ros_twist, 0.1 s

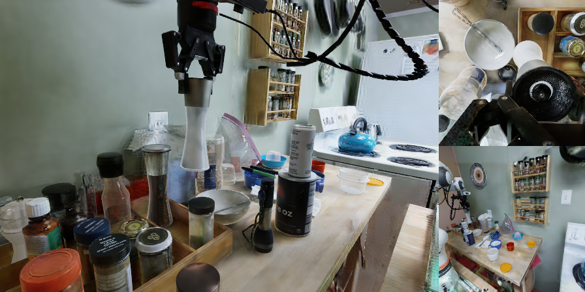R 474 412 319, 0 2 -100, -3 100 2, 61. Camera 110 721 313, 68 -70 -22, -72 -70 2

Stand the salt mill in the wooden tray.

twist: {linear: {x: 0.020, y: 0.095, z: -0.099}, angular: {x: -0.03, y: 0.04, z: 0.00}}
gripper: {position: 0.040}
